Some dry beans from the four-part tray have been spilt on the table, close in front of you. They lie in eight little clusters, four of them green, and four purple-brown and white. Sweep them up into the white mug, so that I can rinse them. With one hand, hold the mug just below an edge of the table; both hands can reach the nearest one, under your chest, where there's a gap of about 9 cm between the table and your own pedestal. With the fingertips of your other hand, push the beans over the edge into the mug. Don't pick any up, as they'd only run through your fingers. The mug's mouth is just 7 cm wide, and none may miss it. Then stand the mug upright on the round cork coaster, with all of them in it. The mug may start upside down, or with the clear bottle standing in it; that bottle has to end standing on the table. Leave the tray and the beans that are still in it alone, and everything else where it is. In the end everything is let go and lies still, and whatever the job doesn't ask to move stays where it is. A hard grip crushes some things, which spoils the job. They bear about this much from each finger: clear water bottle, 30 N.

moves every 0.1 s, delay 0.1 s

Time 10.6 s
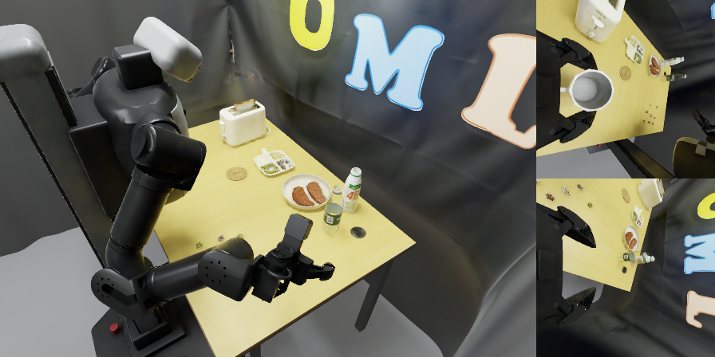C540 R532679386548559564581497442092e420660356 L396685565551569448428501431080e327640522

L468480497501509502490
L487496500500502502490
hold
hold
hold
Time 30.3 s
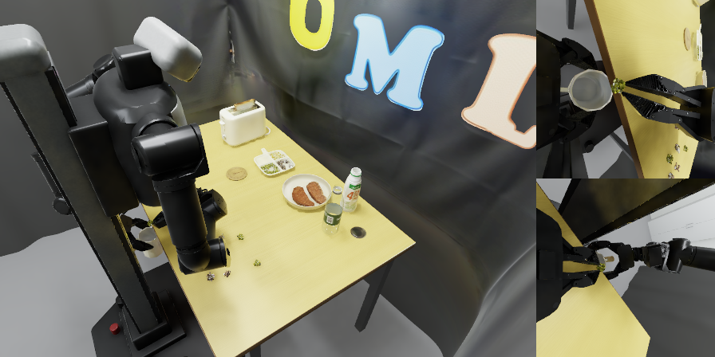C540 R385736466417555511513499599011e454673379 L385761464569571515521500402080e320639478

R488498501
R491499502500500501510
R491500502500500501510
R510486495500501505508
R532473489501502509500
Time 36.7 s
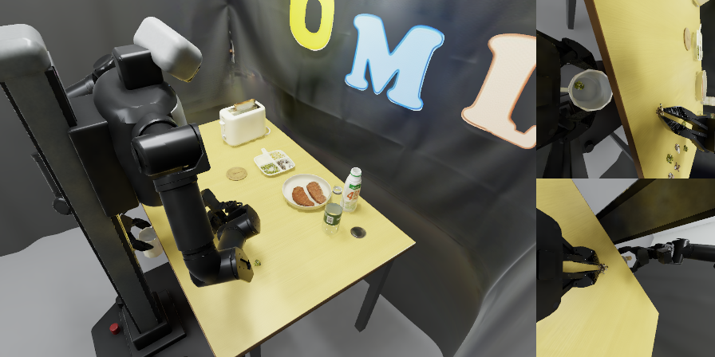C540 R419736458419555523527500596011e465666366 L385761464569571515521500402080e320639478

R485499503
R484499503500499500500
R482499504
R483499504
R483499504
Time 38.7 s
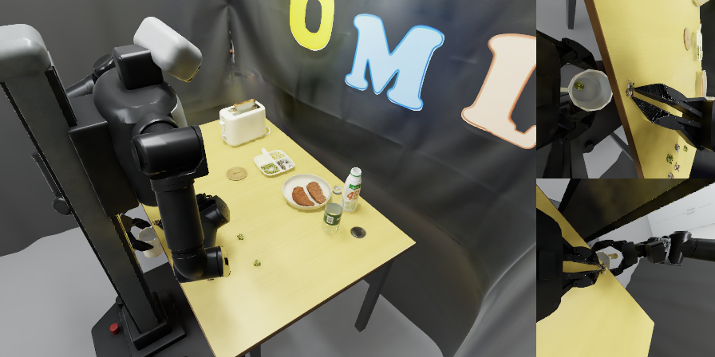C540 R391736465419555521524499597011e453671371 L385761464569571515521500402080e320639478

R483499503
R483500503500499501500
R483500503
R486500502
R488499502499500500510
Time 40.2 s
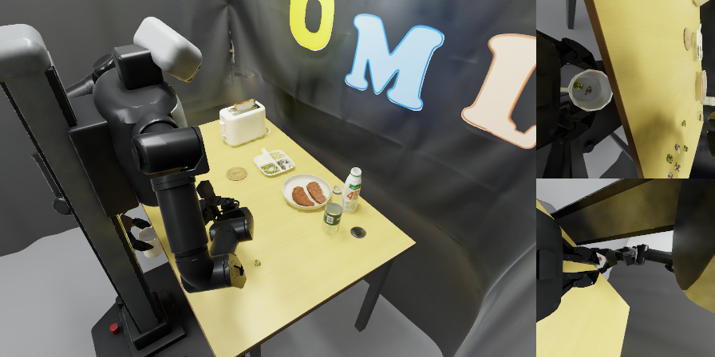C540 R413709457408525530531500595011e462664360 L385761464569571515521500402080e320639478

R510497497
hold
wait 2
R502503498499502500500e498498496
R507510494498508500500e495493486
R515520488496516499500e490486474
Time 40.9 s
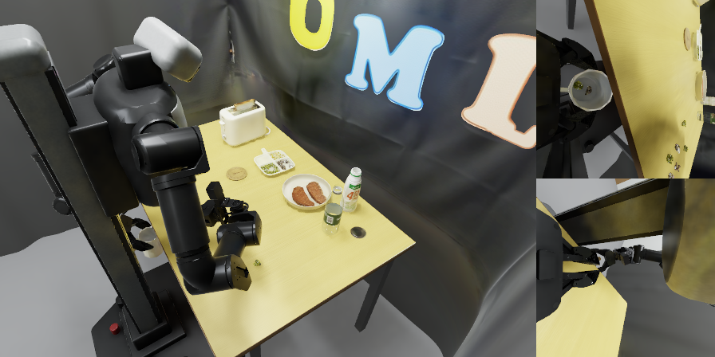C540 R417710456410524535536500593011e463660355 L385761464569571515521500402080e320639478

R522529476493521498500e487478464
R528534464491524497500e486470458
R533535453490525495500e488462457
R536533444489524492500e491457459
R536526439489521491500e496454464
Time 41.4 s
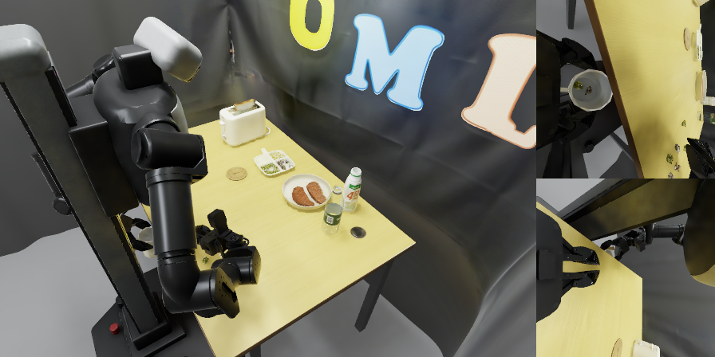C540 R433725439435538565572506569011e459646338 L385761464569571515521500402080e320639478

R534518439491517491500e502454470
R531511445493513491500e507459478
R526506454494510492500e509465485
R519502467496507494500e508474490
R510500480498503497500e506485495
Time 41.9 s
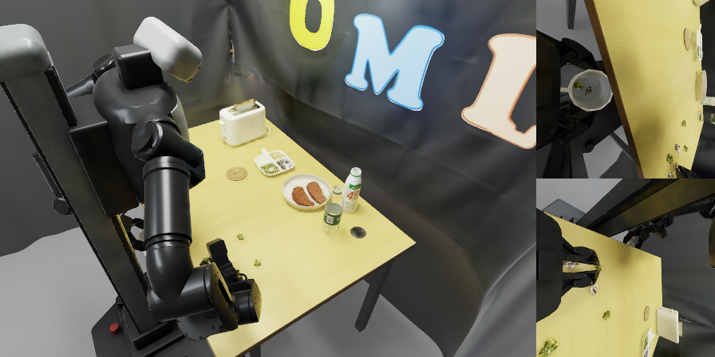C540 R449730416458553573587500549011e460629327 L385761464569571515521500402080e320639478

R503500491e502494498
R501500498
hold
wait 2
R499504503
R497509507
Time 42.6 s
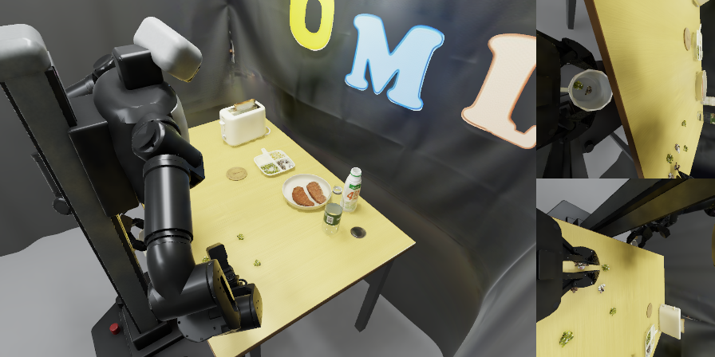C540 R450731414459554573587500549011e461627326 L385761464569571515521500402080e320639478

R496512509
R496511510
R496511509
R495506511500499500500
R494502512500498500500
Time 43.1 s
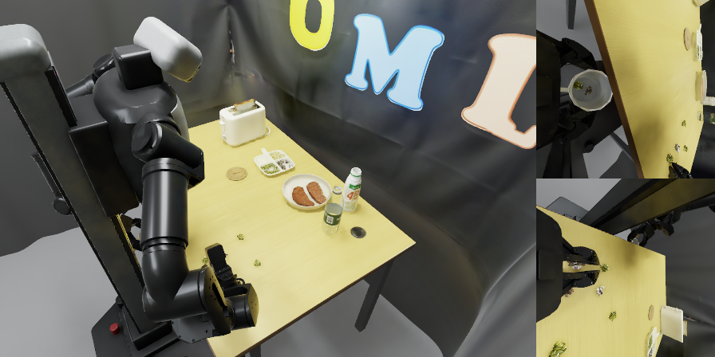C540 R447736418458555573587500549011e457633328 L385761464569571515521500402080e320639478

R493499515501497499500
R492499515500497500500
R492499515500497500500
R493499515501497500500
R492499515501497500500
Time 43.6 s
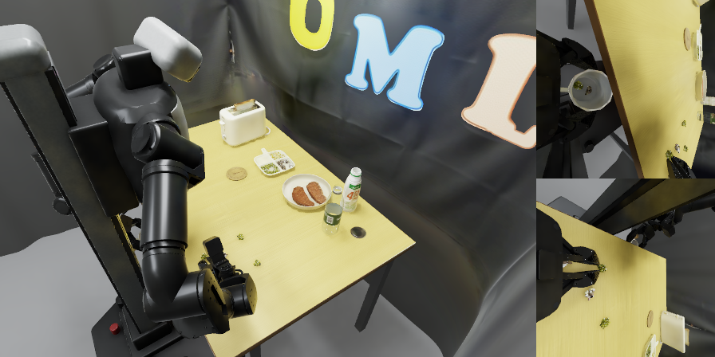C540 R444736424455555570584500554011e456636330 L385761464569571515521500402080e320639478

R493499515501497500500
R492499514500496500500
R491499514500495500500
R491499514501495500500
R491499515501496500500
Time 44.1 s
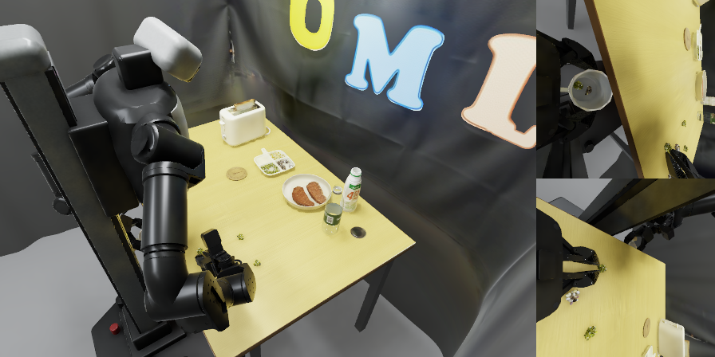C540 R439736430449554567580500560011e455640332 L385761464569571515521500402080e320639478

R492499514500496499500
R491499514500495500500
R491499514501495500500
R492499515501496500500
R491499513500496500500
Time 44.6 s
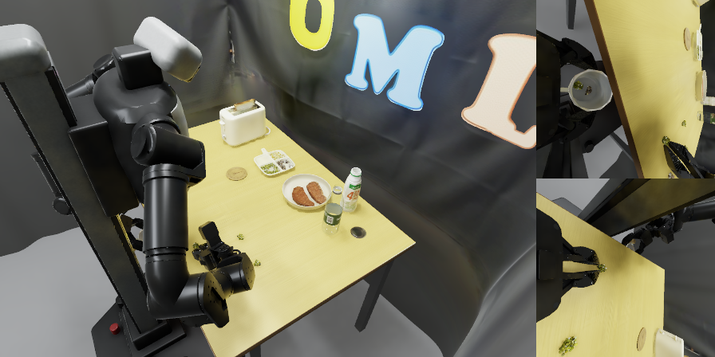C540 R435736436444554563575500566011e455644335 L385761464569571515521500402080e320639478

R490499513501495500500
R490499513501495500500
R490499513500496500500
R490499512500496499500
R489499512501495500500
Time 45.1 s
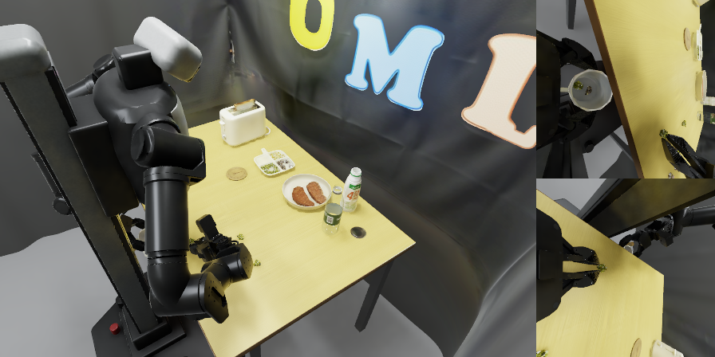C540 R429736442440555558569500572011e454649339 L385761464569571515521500402080e320639478

R490499513501495500500
R491500513500495500500
R489499512500495500500
R489499512501496500500
R488499511501496500500
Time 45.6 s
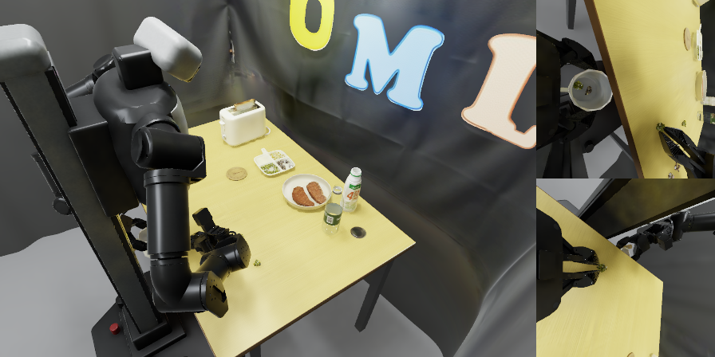C540 R424736447435554553563500578011e453654343 L385761464569571515521500402080e320639478

R488500510500495500500
R488499510500495500500
R489499511500496499500
R489499511500496499500
R488499511501495500500
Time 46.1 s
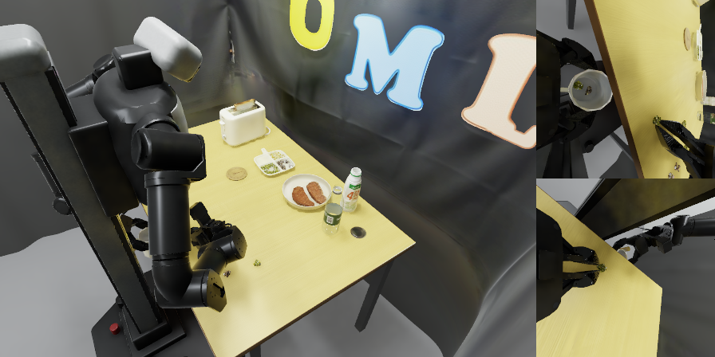C540 R418736452431555547557500582011e452658347 L385761464569571515521500402080e320639478

R488499511501495500500
R488500509500495500500
R487499509500495500500
R488500509500496500500
R487500509500496500500
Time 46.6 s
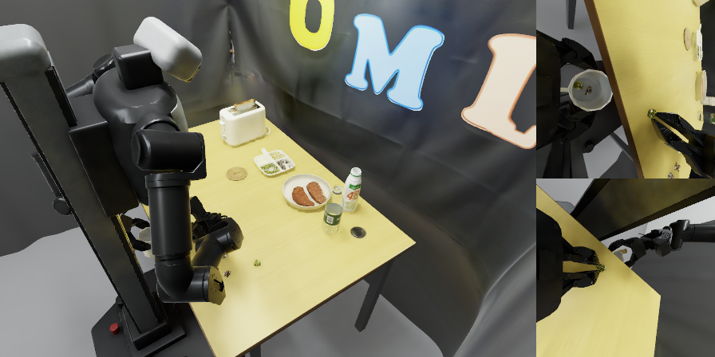C540 R412736456427554541549500587011e451662353 L385761464569571515521500402080e320639478

R487500508500495500500
R487499508501495500500
R488500509500496500500
R487500508500495500500
R486500508500495500500
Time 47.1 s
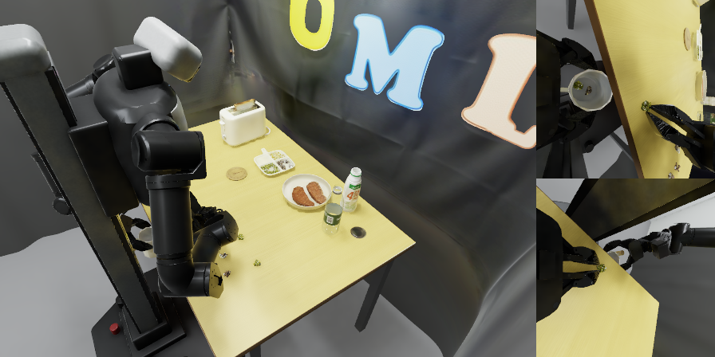C540 R405736460424554535542500591011e449666358 L385761464569571515521500402080e320639478

R487500506500495500500
R486500506500495500500
R487500507500496500500
R486500507500496500500
R487500506500495500500
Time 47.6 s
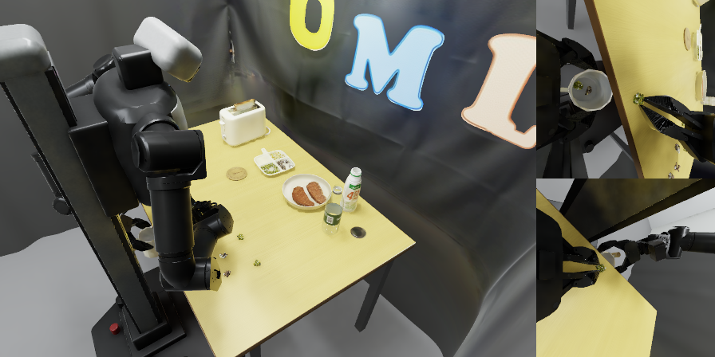C540 R398736462421554529534500594011e448668364 L385761464569571515521500402080e320639478

R486500506501495500500
R487501506501496499500
R485500505500497500500
R485499505500497500500
R486500504500497500500
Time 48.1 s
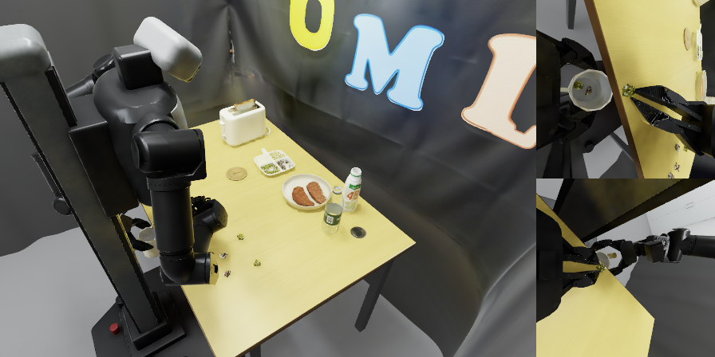C540 R391736465419554524528500596011e446671369 L385761464569571515521500402080e320639478

R486500504500497500500
R486501504500497500500
R485500505500497500500
R486500504500497500500
R487500504500498500510
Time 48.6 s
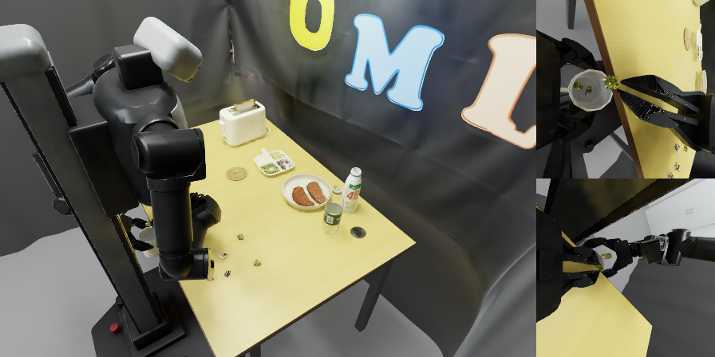C540 R383736467418554520523500597011e445672372 L385761464569571515521500402080e320639478

R489500503500499500510
R511487496501501504508
R532473489502503509500
R547471487503504509491
R546469487503504510490
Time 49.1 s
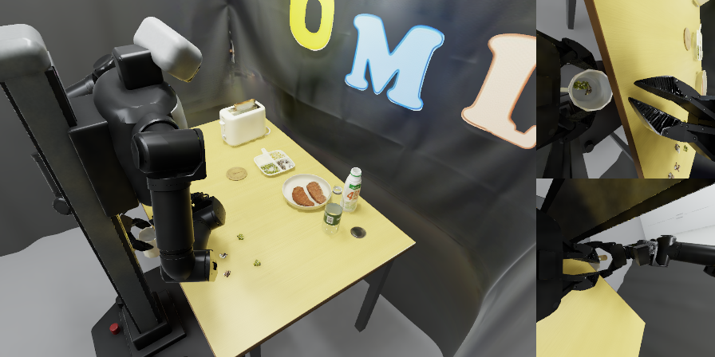C540 R391726464413544523525500597019e448670368 L385761464569571515521500402080e320639478

R545469487503503510492
R545471487503503509500
R545470488504504509500
R546470487503504509500
R528483492501502505500
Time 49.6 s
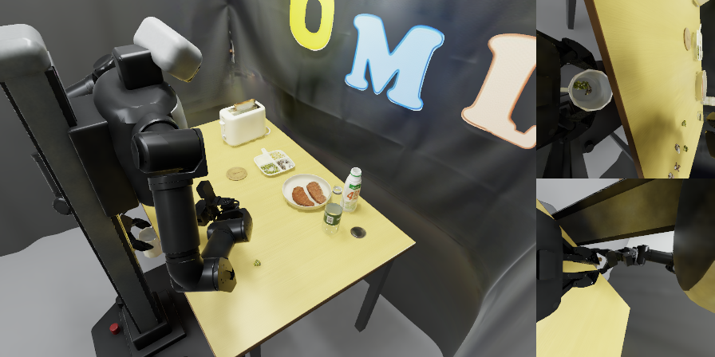C540 R413710457408525530531500595011e456666360 L385761464569571515521500402080e320639478

R511497498
hold
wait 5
R513510493499504498500e502495492
R548535471494515494500e507481472
R592558437487525488500e514462452
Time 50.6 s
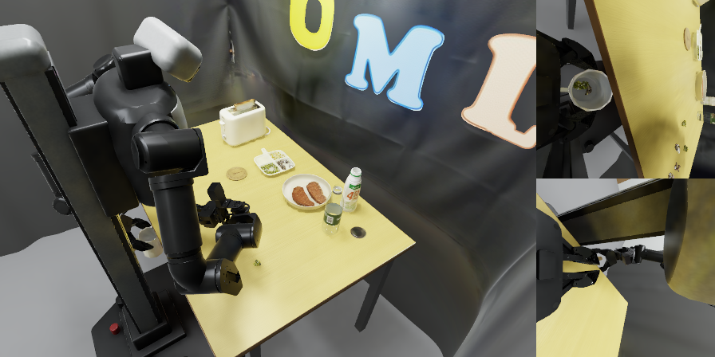C540 R423714453412527538540500592011e460660354 L385761464569571515521500402080e320639478

R618559412485528482500e520449447
R617538411488524480500e521448456
R581517436492514485500e515462473
R535505471496505493500e507483489
R506501493
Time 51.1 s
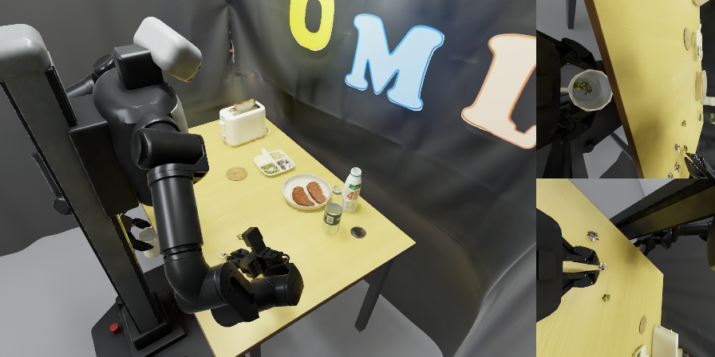C540 R468730421438554557567499574011e467643338 L385761464569571515521500402080e320639478

hold
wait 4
R497504502
R493509504
R491511507
R491512507
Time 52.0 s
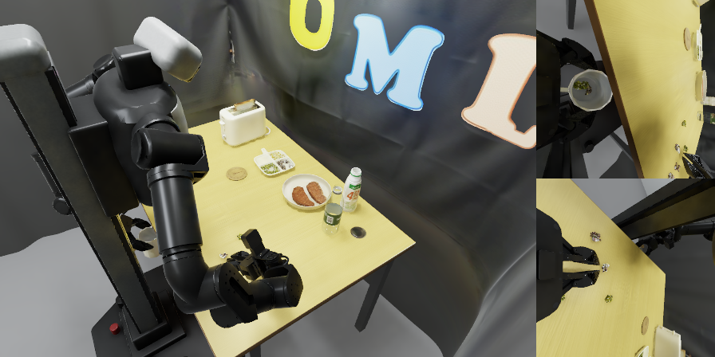C540 R465733422438555556567499574011e466644338 L385761464569571515521500402080e320639478

R492511507
R491507508
R490502510
R488499512501498501500
R486499511
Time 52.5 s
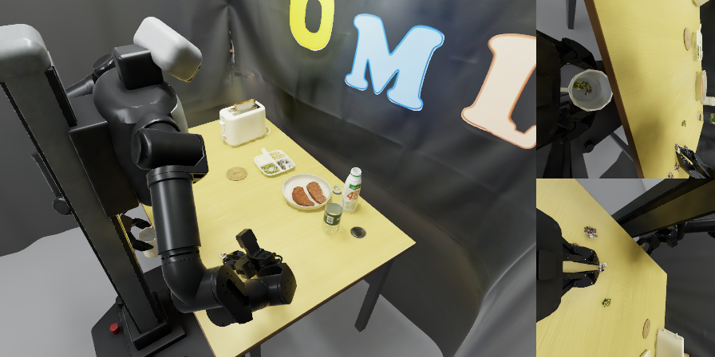C540 R461736426438555556567500575011e464647340 L385761464569571515521500402080e320639478

R488500512500498500500
R489500512
R487499512501498500500
R488499510
R489499510500498501500
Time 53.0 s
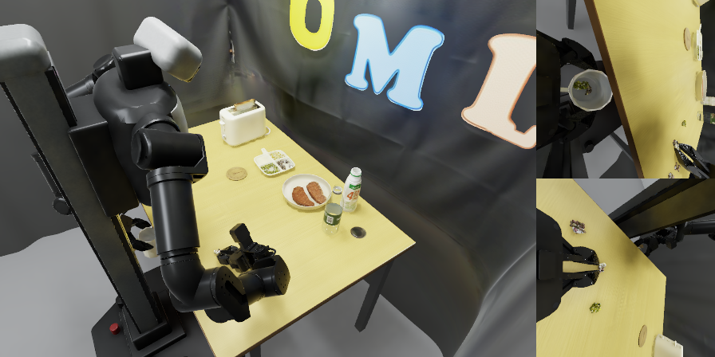C540 R455736431436555554564499577011e463649341 L385761464569571515521500402080e320639478

R489500510
R487499511501497500500
R487499511
R488499511500497500500
R488499511
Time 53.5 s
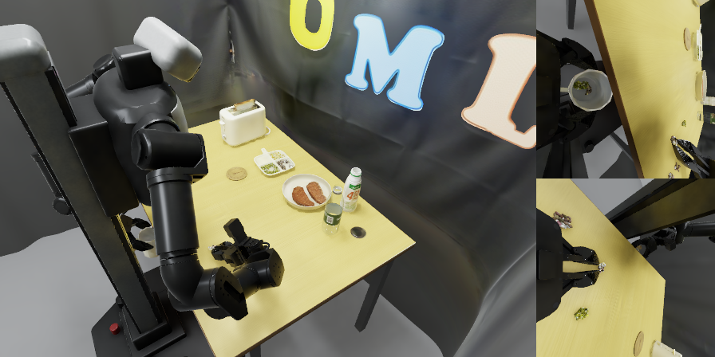C540 R450736435434555551561500579011e461651342 L385761464569571515521500402080e320639478

R488499512501497501500
R488499510
R489500510500498500500
R488500510500498500500
R486499511501497500500
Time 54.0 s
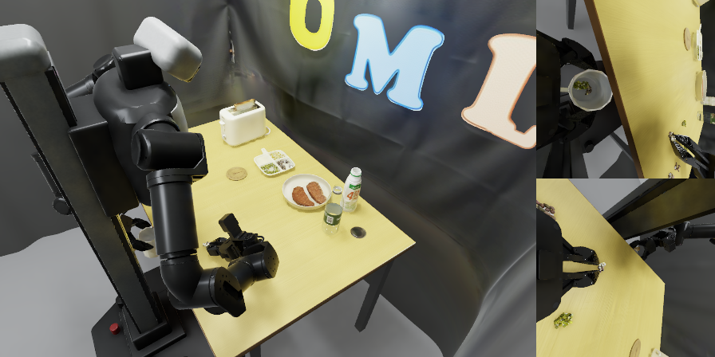C540 R444736439432555549558500581011e460654344 L385761464569571515521500402080e320639478

R487499510500497500500
R487499510500497500500
R487499510
R487499510500497501500
R488499509
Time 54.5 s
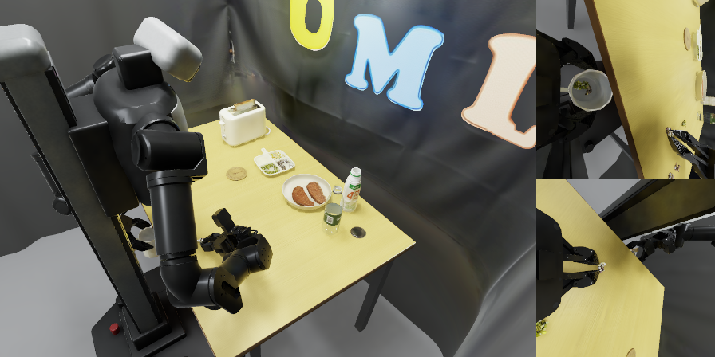C540 R438736443430555545554500584011e459656347 L385761464569571515521500402080e320639478

R488499509501498500500
R487499509501497500500
R486499510
R487499510500497500500
R486499509
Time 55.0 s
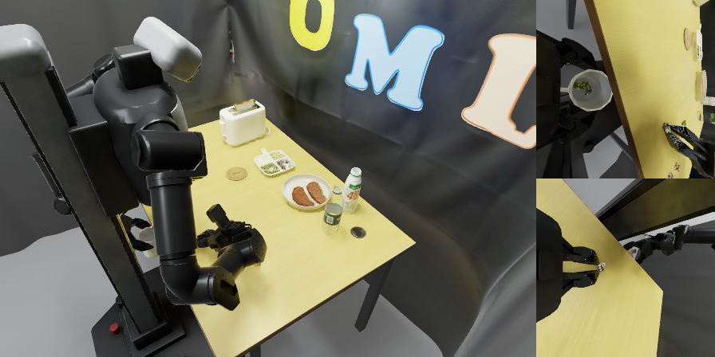C540 R432736447428555542551500586011e457659349 L385761464569571515521500402080e320639478

R486499509501497500500
R486499509
R488499509500498501500
R488499508500497501500
R487499508500497500500
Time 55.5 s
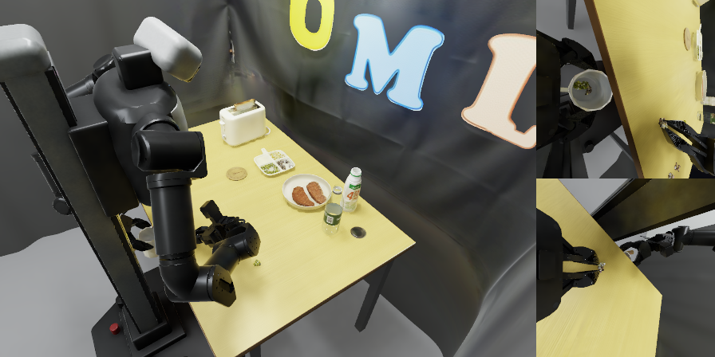C540 R426736451426554539547500588011e455661352 L385761464569571515521500402080e320639478

R486499508500497500500
R485499508
R486499509501498500500
R486499508500497500500
R486499508500497500500
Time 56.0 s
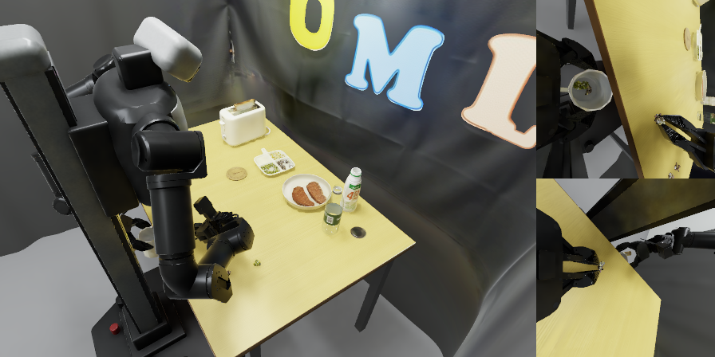C540 R419736454425555536543500590011e453663355 L385761464569571515521500402080e320639478

R488498508
R487499507500498501500
R486499507500497501500
R485500507500497500500
R486500507500497500500
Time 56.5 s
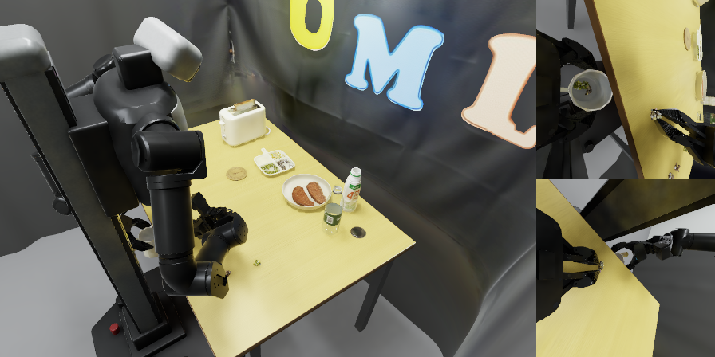C540 R413736457423555533539500592011e451666359 L385761464569571515521500402080e320639478

R485499507
R486499507500497500500
R485499506500497500500
R487499507
R487500506500498501500
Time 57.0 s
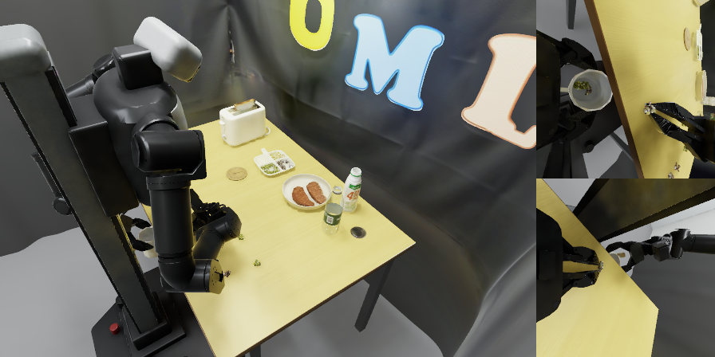C540 R406736460422555530535500594011e449668362 L385761464569571515521500402080e320639478

R486500506500497501500
R485500505500497500500
R485500505500497500500
R484499505
R485500506500497500500
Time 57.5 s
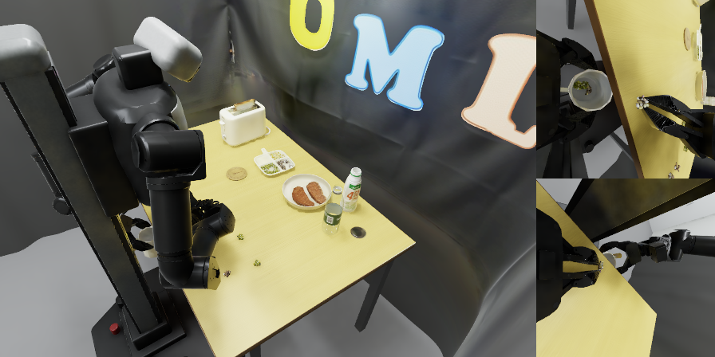C540 R399736462420555526531500595011e447669365 L385761464569571515521500402080e320639478

R485500506500497500500
R487499505
R487500504500498500500
R485500504
R483499504500498501500
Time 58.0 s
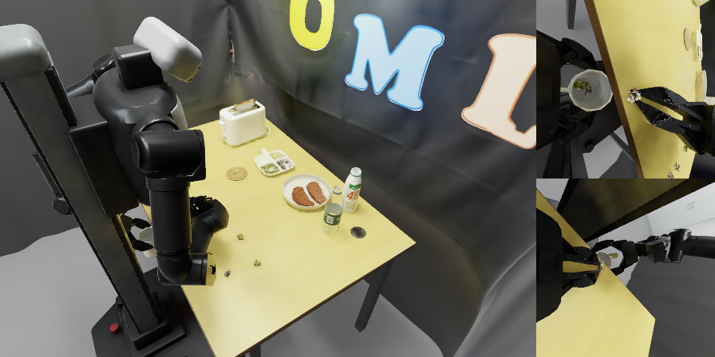C540 R392736465420555524528499596011e444671369 L385761464569571515521500402080e320639478

R484499504
R484500504500498500500
R483500504
R483500504500498501500
R485500503
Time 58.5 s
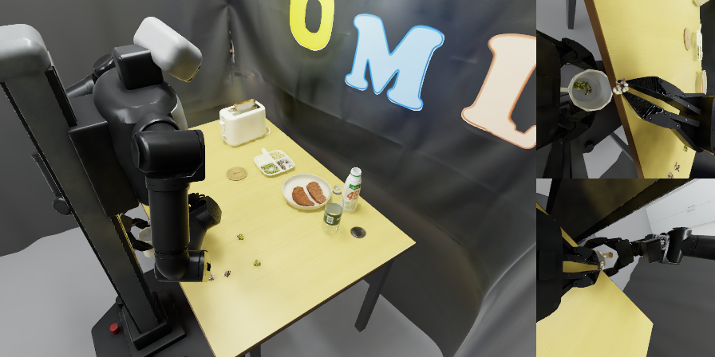C540 R385736467419554522525499597011e442671371 L385761464569571515521500402080e320639478

R488500503500499500510
R489499503500499500510
R509486496501501505508
R531473489502502509500e522494482
R546471486503503510491e528492478
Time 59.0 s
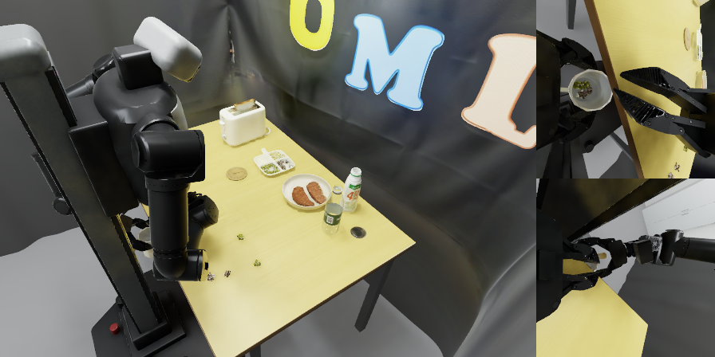C540 R386730465415548523526500597020e443671370 L385761464569571515521500402080e320639478

R546469488504503510490
R546470487503503509492
R546470487503503509500
R545469488504504510500
R545470487503504510500
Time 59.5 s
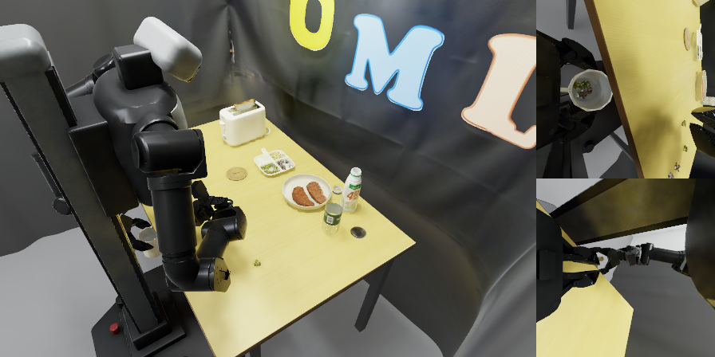C540 R409713458409528530531499595011e453667361 L385761464569571515521500402080e320639478

R528484492501502505500
R511498498
hold
hold
R501501500500501500500e498500499
R507505499500506501500e493498494
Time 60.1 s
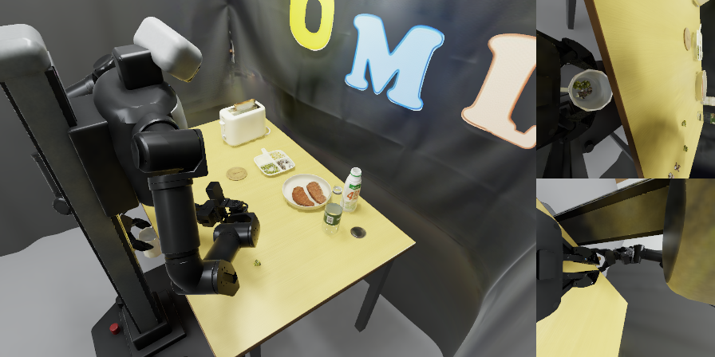C540 R416709456409524532533500594011e455664357 L385761464569571515521500402080e320639478

R514511497499513501500e485494486
R521519491498519501500e477490479
R528525481496523501500e472485474
R534530469494526500500e469479470
R537532455492527498500e468474468
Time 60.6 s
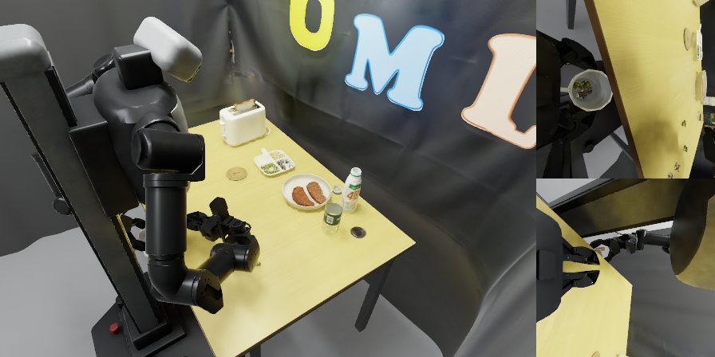C540 R428718451425525561563502578011e446658348 L385761464569571515521500402080e320639478

R538532441490527496500e468468467
R537529429489526495500e470464468
R535524421488524494500e474462471
R531517418488521493500e478461475
R526509422489517492500e483463479
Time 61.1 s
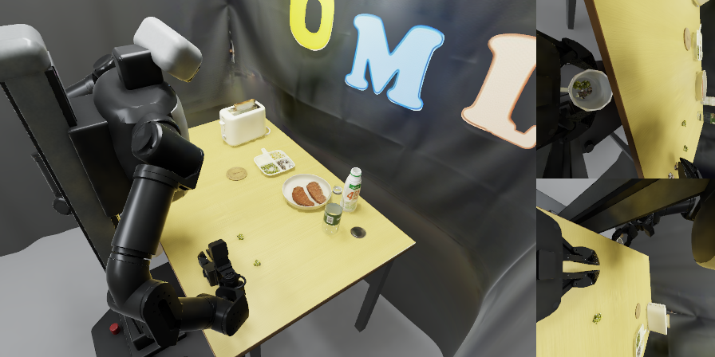C540 R448730418460543581591503542011e433643334 L385761464569571515521500402080e320639478

R521504431490513493500e488468483
R515500446492508495500e492475488
R509499467495505497500e496485493
R504499486498502499500e498493497
R500500496
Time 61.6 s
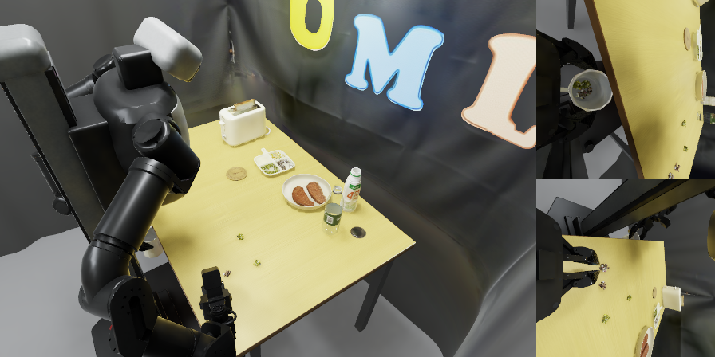C540 R455730396476554580596500529011e428632328 L385761464569571515521500402080e320639478

hold
hold
hold
R500504503
R499509507
R498511510
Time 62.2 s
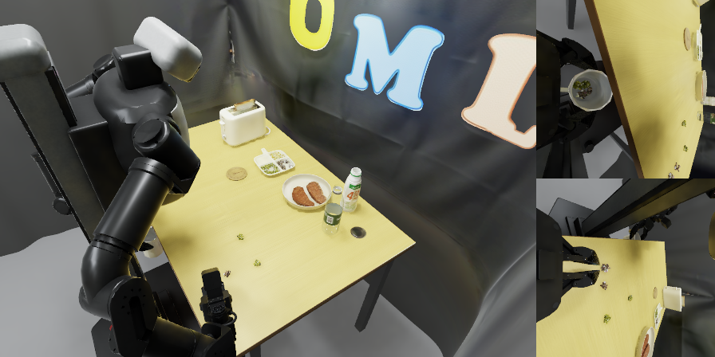C540 R455732397475554580595500530011e428633329 L385761464569571515521500402080e320639478

R498512511
R499511510
R497507511500499500500
R496503513
R495499516500497500500
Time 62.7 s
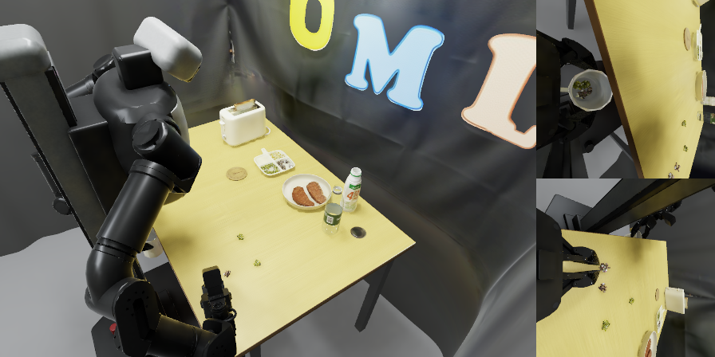C540 R453736402474555580595500531011e428637331 L385761464569571515521500402080e320639478

R495499516500497500500
R495499516501497500500
R495499516501497500500
R495499516500497500500
R496499514500497500500
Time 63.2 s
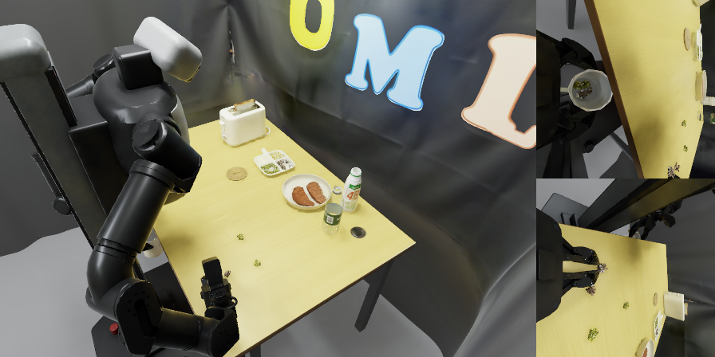C540 R451736409470555578593500536011e428638332 L385761464569571515521500402080e320639478

R495499513501497500500
R494500514501496500500
R493500515500495500500
R494499516500495500500
R494499515500495500500
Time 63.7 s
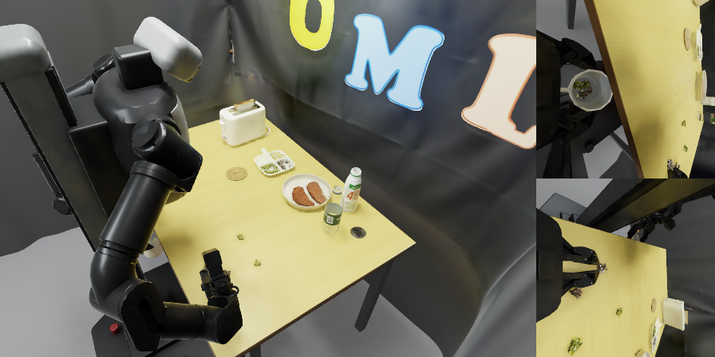C540 R448736416465555576591500542011e429640333 L385761464569571515521500402080e320639478

R494499515500495500500
R494499515501495500500
R495499513501496500500
R494500512500496500500
R492499513500496500500
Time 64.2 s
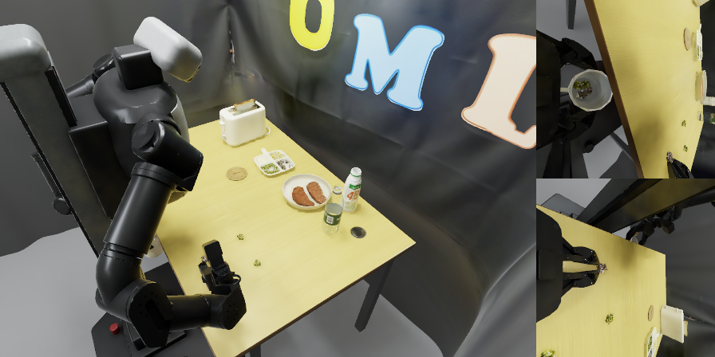C540 R445736422459555573587500549011e430643334 L385761464569571515521500402080e320639478

R492499514500495500500
R492499514500495500500
R492499515501495500500
R492499515501495500500
R492499515500496500500
